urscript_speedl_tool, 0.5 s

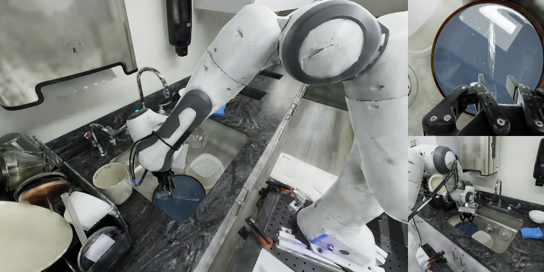R -95 618 376, 25 96 -14, -7 -13 -99, 41. Camera 532, 4 65 76, 100 -6 0

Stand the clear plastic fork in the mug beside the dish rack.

speedl(in_tool([-0.001, -0.001, 0.001, 0.00, 0.00, 0.00]), a=5)
rq_move(135)
